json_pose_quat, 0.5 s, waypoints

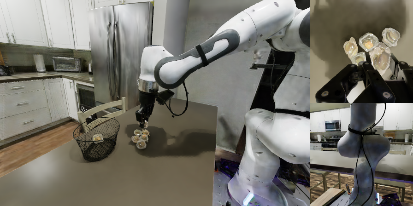R 493 89 107, 9 -1 -100, -4 100 -1, 35. Camera 223 559 408, 40 -85 -34, -89 -44 7
{"arm": {"position": [0.493, 0.089, 0.107], "rotation": [0.046, -0.019, 0.999, -0.005], "gripper": 0.035}}

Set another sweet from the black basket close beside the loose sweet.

{"arm": {"position": [0.459, 0.051, 0.082], "rotation": [0.064, -0.032, 0.997, -0.001]}}
